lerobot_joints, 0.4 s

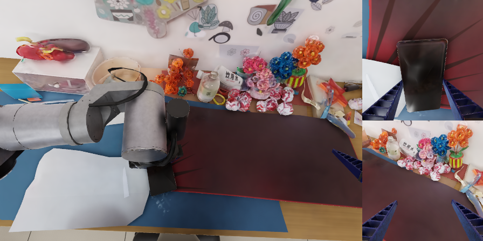R joints 54 -46 -44 -125 -110 46 -145, 244 -428 176, 76 28 -58, 36 -93 2, 103. L joints -59 34 -68 -112 59 92 -10, 244 41 18, 0 0 -100, 21 -98 0, 76. Camera 132 0 553, 43 -6 -90, -4 -100 4
{"right_j1.pos": 53.6, "right_j2.pos": -46.2, "right_j3.pos": -43.9, "right_j4.pos": -124.9, "right_j5.pos": -110.1, "right_j6.pos": 45.8, "right_j7.pos": -145.3, "right_grip.pos": 100, "left_j1.pos": -59.2, "left_j2.pos": 33.7, "left_j3.pos": -68.0, "left_j4.pos": -111.7, "left_j5.pos": 58.8, "left_j6.pos": 92.0, "left_j7.pos": -9.5, "left_grip.pos": 73}

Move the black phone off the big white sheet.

{"right_j1.pos": 55.2, "right_j2.pos": -53.8, "right_j3.pos": -37.3, "right_j4.pos": -134.2, "right_j5.pos": -92.4, "right_j6.pos": 36.1, "right_j7.pos": -123.3, "right_grip.pos": 100, "left_j1.pos": -59.6, "left_j2.pos": 34.1, "left_j3.pos": -67.7, "left_j4.pos": -112.5, "left_j5.pos": 59.5, "left_j6.pos": 92.5, "left_j7.pos": -9.9, "left_grip.pos": 89}
